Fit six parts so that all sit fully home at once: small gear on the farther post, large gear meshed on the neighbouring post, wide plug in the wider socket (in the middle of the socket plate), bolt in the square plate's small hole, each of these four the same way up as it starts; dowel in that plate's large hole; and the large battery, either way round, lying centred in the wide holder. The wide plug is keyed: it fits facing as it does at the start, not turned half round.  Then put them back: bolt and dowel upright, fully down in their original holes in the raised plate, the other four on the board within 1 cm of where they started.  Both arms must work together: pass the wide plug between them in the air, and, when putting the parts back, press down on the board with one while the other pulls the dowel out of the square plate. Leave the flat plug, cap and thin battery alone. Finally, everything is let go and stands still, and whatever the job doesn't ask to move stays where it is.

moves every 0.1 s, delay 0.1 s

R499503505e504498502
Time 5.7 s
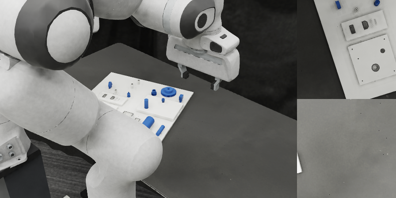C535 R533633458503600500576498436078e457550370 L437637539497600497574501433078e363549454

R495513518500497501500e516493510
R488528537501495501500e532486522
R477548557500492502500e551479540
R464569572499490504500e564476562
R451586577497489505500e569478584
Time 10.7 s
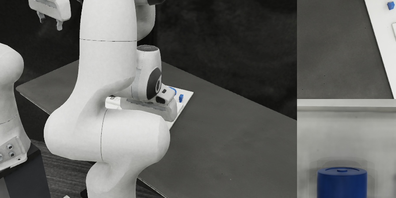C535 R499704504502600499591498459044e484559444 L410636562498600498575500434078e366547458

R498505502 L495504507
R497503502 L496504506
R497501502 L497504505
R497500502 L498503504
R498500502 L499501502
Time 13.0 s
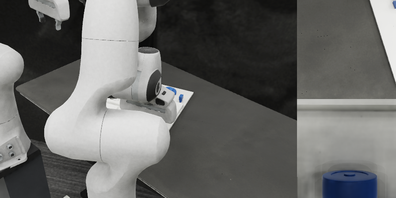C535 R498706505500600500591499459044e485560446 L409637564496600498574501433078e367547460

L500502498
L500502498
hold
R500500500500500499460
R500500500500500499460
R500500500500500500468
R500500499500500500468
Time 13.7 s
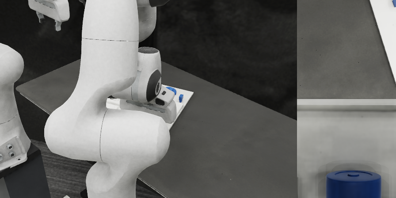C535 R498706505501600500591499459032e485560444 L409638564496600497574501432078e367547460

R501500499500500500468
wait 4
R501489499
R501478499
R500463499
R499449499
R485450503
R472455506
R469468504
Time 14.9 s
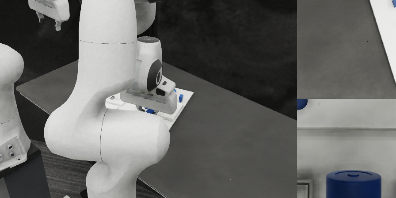C535 R497694508500600501591500460032e483556439 L409638564496600497574501432078e367547460

R466479505
R469486505
R473489506
R477489507
R481490506
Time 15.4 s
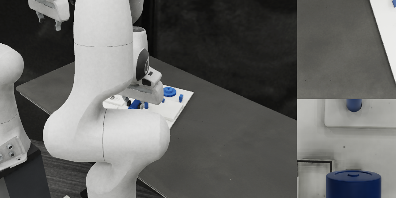C535 R486690511500600501592501460032e480553435 L409638564496600497574501432078e367547460

R487491504
R490492502
R491493502
R490493502
R489493502
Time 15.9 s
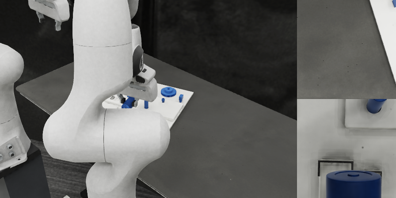C535 R481689514499600501592501460032e478553435 L409638564496600497574501432078e367547460

R489493503
R489493503498501498490
R492494502498501498490
R495495500498501498490
R498495499498501498490
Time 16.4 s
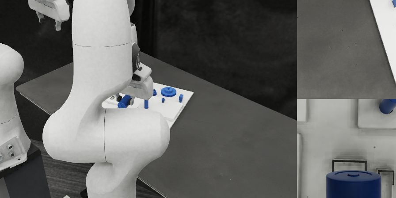C535 R478688515499600501592502460032e477553435 L409638564496600497574501432078e367547460

R499496498498501498490
R499496498498501498490
R499496499498501498490
R499496499
R500496499
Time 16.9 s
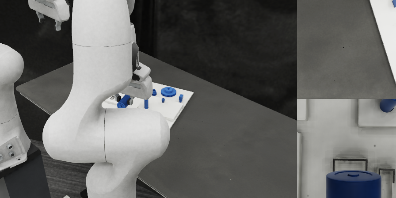C535 R478688515500600500591500459032e477553435 L409638564496600497574501432078e367547460

R501496499
R501497499
R502497499
R501498499
R501499498
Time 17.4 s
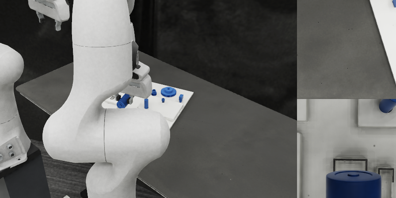C535 R478687515501600499591499459032e477553435 L409638564496600497574501433078e367547460

hold
hold
R500500498
R500500498
hold
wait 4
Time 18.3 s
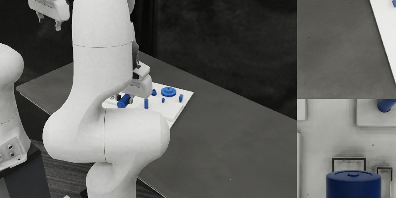C535 R478687515501600499591499459032e477553435 L409638564496600497574501433078e367547460

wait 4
R499506501
R499512501
R499517502
R498522503
R498525505
R498527506
R499525506
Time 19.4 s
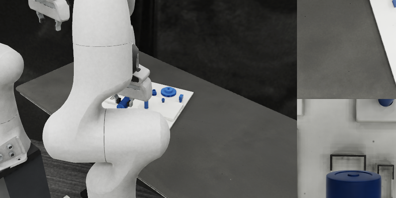C535 R478690513501600499591499459032e477554436 L409638564496600497574501433078e367547460

R499523507
R499520508
R499519509
R499518509
R499518510
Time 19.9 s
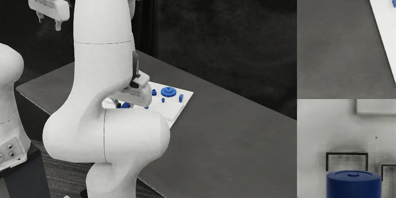C535 R478695513501600499591499459032e477556440 L409638564496600497574501433078e367547460

R499517510
R499516510
R499515510
R500515511
R500515511
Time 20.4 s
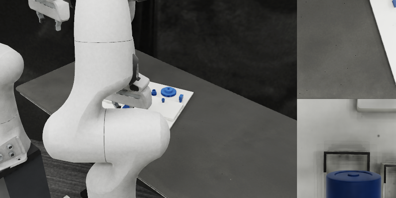C535 R477697512501600499591499459032e477557442 L409638564496600497574501433078e367547460

R500515511
R500515510
R500515510
R500514510
R500513510
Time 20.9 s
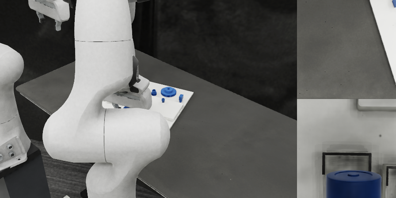C535 R478699513501600499591499459032e477558443 L409638564496600497574501433078e367547460

R500511510
R500510510
R500510510
R500510510
R500510509
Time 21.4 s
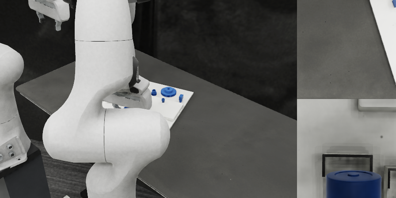C535 R478700513501600499591499459032e477559444 L409638564496600497574501433078e367547460

R500508506
R500505504
hold
R500498500
R500496499
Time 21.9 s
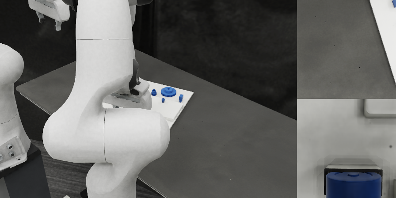C535 R478703515501600499591499459032e477561447 L409638564496600497574501433078e367547460

R500496499
R500496499
R500496499
R500496499
R500496499
R500496499
R500496499
R500496499
R500496499
R500497499
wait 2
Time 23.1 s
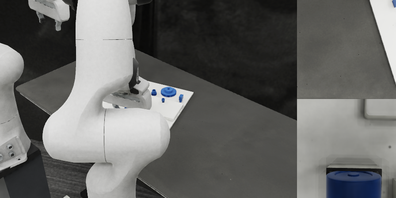C535 R477702515501600500591499459032e477561447 L409638564496600497574501433078e367547460

R500501499
R500503499
R500505499
R500505499
R500505499
R500505499
R500505499
R500505499
R500505499
R500504499
R500504500
R500503500
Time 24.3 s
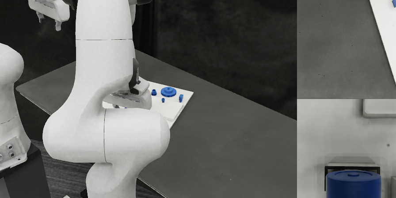C535 R478702515501600499591499459032e477561446 L409638564496600497574501433078e367547460

R500502501
hold
hold
hold
hold
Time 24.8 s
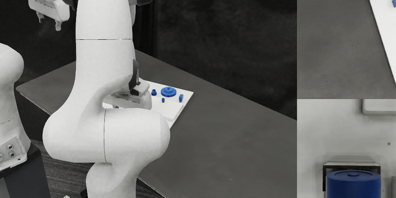C535 R478703515501600499591499459032e477561447 L409638564496600497574501433078e367547460

R500501502
R501503503
R501505503
R501507503
R501508503
R500507503
R501507503
R501506502
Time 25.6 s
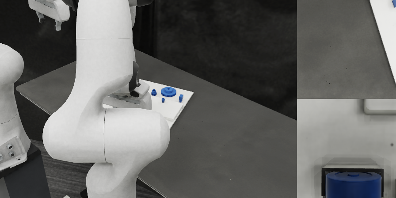C535 R477705515501600500591499459032e477562448 L409638564496600497574501433078e367547460

R501504502
R501503502
R501502502
R501501502
R501501502
hold
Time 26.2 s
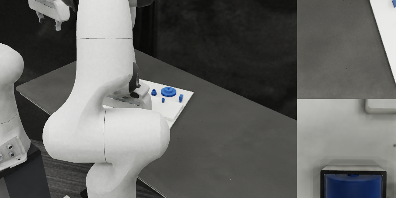C535 R477706515501600500591499459032e477563449 L409638564496600497574501433078e367547460

hold
hold
R501501501500500500514
R501501501500500500514
R501501501500500500514
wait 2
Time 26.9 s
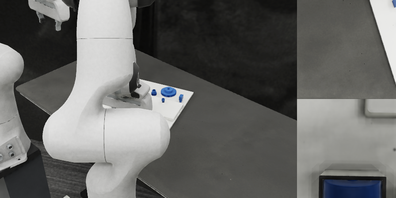C535 R478706516501600500591499459045e477563449 L409638564496600497574501433078e367547460

R498499498
R498498498
R498488498
R498478498
R499465499
R500453498
R511453505
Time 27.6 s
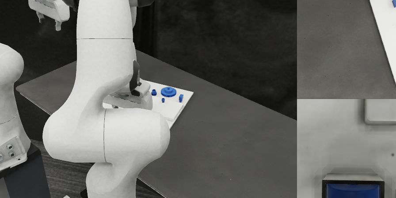C535 R478703517501600500591500459045e478562448 L409638564496600497574501433078e367547460

R522459510
R526470510
R529479512
R526486512
R521488511
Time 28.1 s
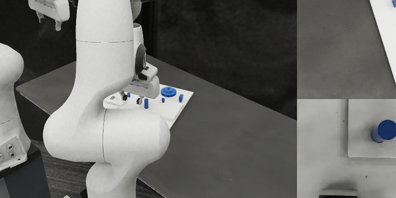C535 R486691522501600501591500459045e480557442 L409638564496600497574501433078e367547460

R517490510
R514492508
R510495505
R509496504499501500491
R509497504499501500491
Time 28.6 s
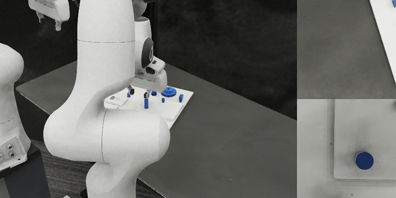C535 R491688526501600501591500459038e482557442 L409638564496600497574501433078e367547460

R509497504
R510497505
R510497505
R508498503
R506499502
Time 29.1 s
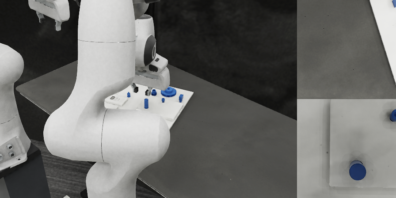C535 R493687528501600502591500459034e482558442 L409638564496600497574501433078e367547460

R504500500
R503500499
R503500499
R503500499
R502500500
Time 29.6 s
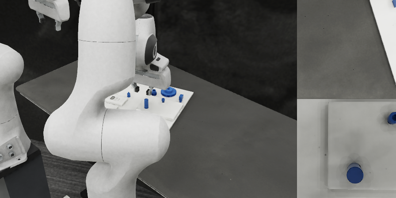C535 R494687528501600501591500458034e482558442 L409638564496600497574501433078e367547460

hold
hold
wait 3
R503508507
R507515514
R508523516
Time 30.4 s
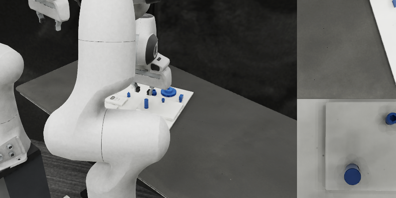C535 R495687528501600500591500458034e483559443 L409638564496600497574501433078e367547460

R508528516
R506530512
R504529509
R502526506
R501522504
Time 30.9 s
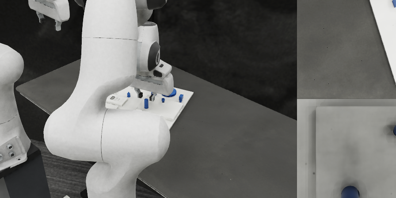C535 R497697532500600498591499458034e484564451 L409638564496600497574501433078e367547460

R500514504
R500509504
R500507504
R499506503
R499507503
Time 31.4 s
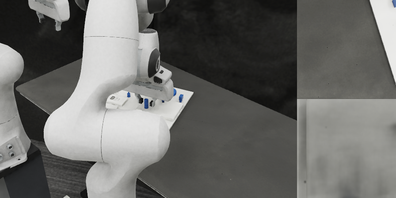C535 R497702532501600498591499458034e484568454 L409638564496600497574501433078e367547460

R499507503
R499507503
R499506503
R499505503
R499504503
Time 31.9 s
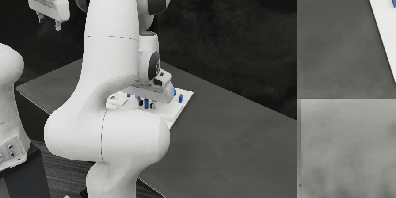C535 R497705532501600498591499458034e484569455 L409638564496600497574501433078e367547460

R499504503
R499504503
R499505503
R499505503
R499505503
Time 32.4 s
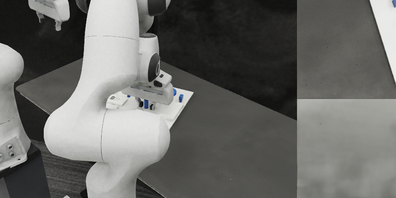C535 R497707532501600498591499458034e484570456 L409638564496600497574501433078e367547460

R499504503
R499504503
R499504503
R499504503
R499504503
R499504502
R498504502
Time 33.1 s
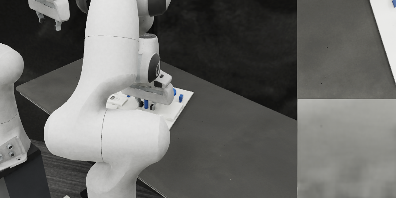C535 R497707533501600499591499459034e484571456 L409638564496600497574501433078e367547460

R498504501
R498501501
R498499501
R498497501
R498495500
R498495500
R498495500
R498495500
R498495500
R498495500
R499495499
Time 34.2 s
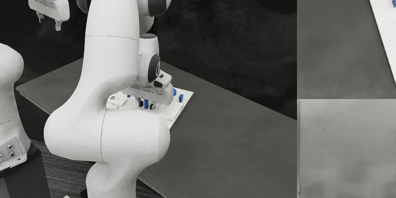C535 R497707533501600500591499459034e485571457 L409638564496600497574501433078e367547460

R499496499
R500496498
R500496498
R500496498
R499497497
R499498497
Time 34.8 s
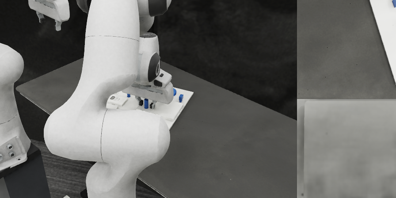C535 R497706534501600501591500459034e485570456 L409638564496600497574501433078e367547460

R499500496
R499500496
R499500496
R500500497
R500499499
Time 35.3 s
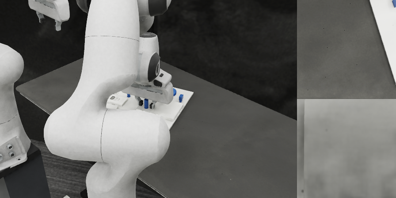C535 R497706533500600500591500459034e485570456 L409638564496600497574501433078e367547460

hold
hold
hold
hold
hold
R500501500500500499465
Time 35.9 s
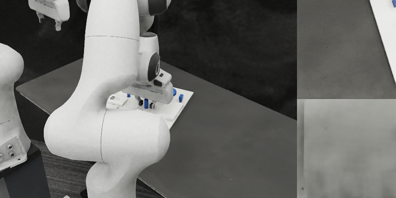C535 R497705533500600500591500458034e485570456 L409638564496600497574501433078e367547460

R500501500500500499465
R500501500500499499480
R500501500500499499485
R500501500500499499485
R500501500500499499485
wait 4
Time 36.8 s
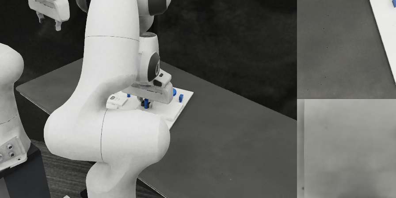C535 R497705533501600500591500458015e485570456 L409638564496600497574501433078e367547460

hold
hold
hold
hold
R501497500
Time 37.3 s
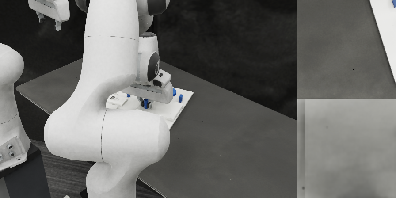C535 R497705533501600500591499459015e484570456 L409638564496600497574501433078e367547460

R500494499
R500490499
R500486499
R500480499
R500475499
R498463499
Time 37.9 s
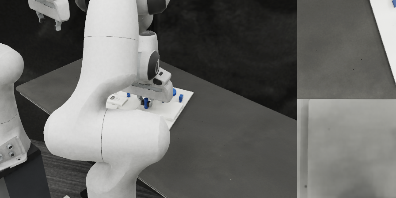C535 R497703533501600500591499459015e484568454 L409638564496600497574501433078e367547460

R497453499
R482460496498501500490
R469471492497501500490
R462484490496501500490
R457493489496501499490
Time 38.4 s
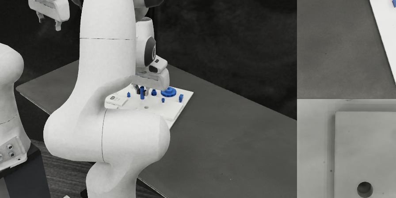C535 R491691533501600499591499459015e481562448 L409638564496600497574501433078e367547460

R456497489496501499490
R457497490496501499490
R457495490496500499490
R456493491496500500490
R457492491496501500490
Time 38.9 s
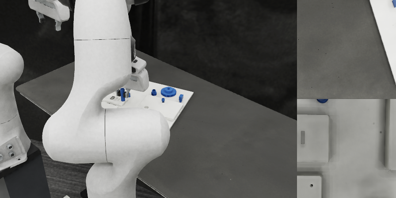C535 R472692529503600494591495459015e474561447 L409638564496600497574501433078e367547460

R459492492497501500490
R463493493497501500490
R468493494
R474494496497501500490
R480494497
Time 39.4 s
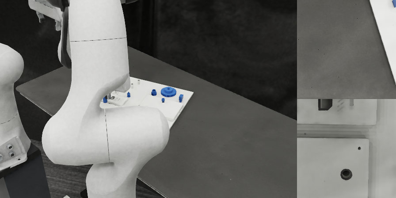C535 R458691526503600491591494459015e470561446 L409638564496600497574501433078e367547460

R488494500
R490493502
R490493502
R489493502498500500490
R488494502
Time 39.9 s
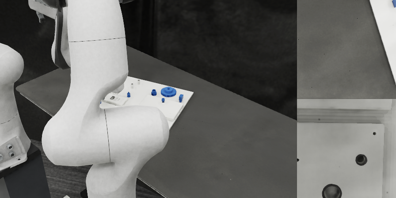C535 R454691525503599490591493459015e468560445 L409638564496600497574501433078e367547460

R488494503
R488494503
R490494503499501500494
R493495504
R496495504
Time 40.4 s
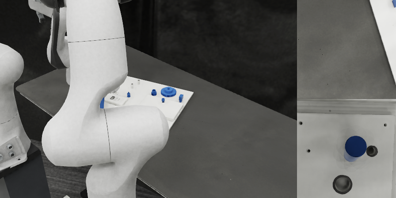C535 R450691524504599489591492459000e467560445 L409638564496600497574501433078e367547460

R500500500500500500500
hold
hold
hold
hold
